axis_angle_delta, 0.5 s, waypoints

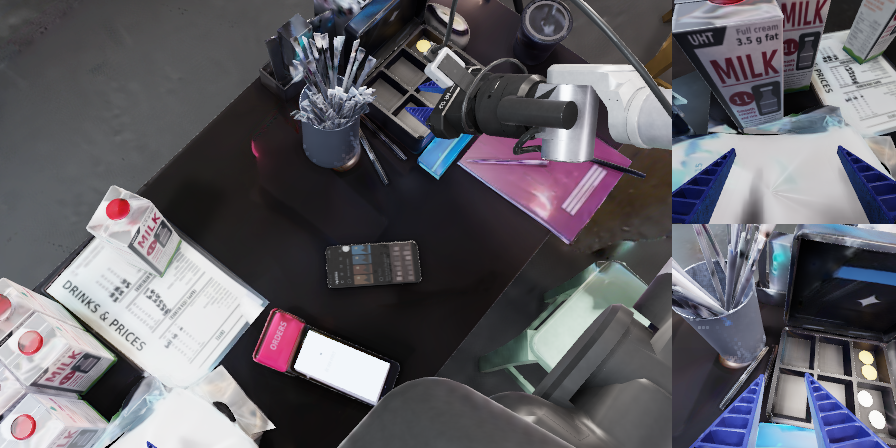R 419 -499 146, 78 12 -61, 21 -97 9, 42. L 343 214 112, 79 -14 -59, -15 -99 3, 103. Camera 156 -31 1038, 22 -23 -95, -73 -69 0

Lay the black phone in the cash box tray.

right position: -9.8 13.9 -4.4; rotation: -0.43 0.59 0.68 34.0; gripper: 9.2
